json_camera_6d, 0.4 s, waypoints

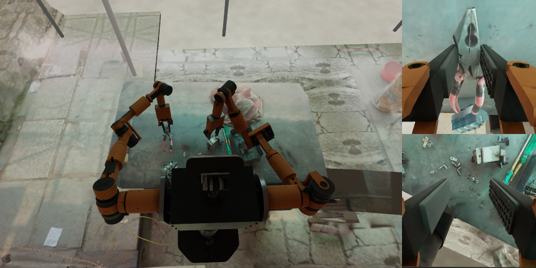R 63 7 1208, -5 48 87, 85 -44 29, 44. L -216 -24 1418, 5 73 68, 99 -12 6, 24. Camera 1322, -1 -46 -89
{"right": {"position": [0.063, 0.007, 1.208], "rotation": [-0.523, -0.758, 0.390, 0.851, -0.439, 0.289], "gripper": 0.044}, "left": {"position": [-0.216, -0.024, 1.418], "rotation": [-0.130, -0.674, 0.727, 0.990, -0.124, 0.062], "gripper": 0.024}}

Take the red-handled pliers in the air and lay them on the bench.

{"right": {"position": [0.063, 0.007, 1.208], "rotation": [-0.524, -0.757, 0.390, 0.850, -0.440, 0.289], "gripper": 0.045}, "left": {"position": [-0.291, -0.013, 1.439], "rotation": [-0.034, -0.675, 0.737, 0.999, -0.035, 0.014], "gripper": 0.000}}
